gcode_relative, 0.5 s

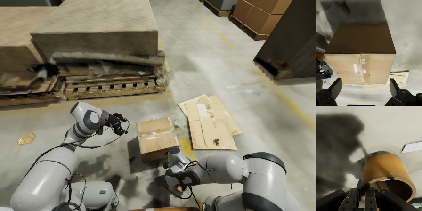R 101 -107 57, -41 -14 -90, 33 -94 0, 10. L 395 268 351, 18 -59 -79, 96 29 0, 88. Camera -51 47 1158, 63 1 -78, 6 -100 3

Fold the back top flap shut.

T1 G91 G1 X-0.5 Y49.0 Z-8.5 A0.0 B0.0 C0.0 S0.4
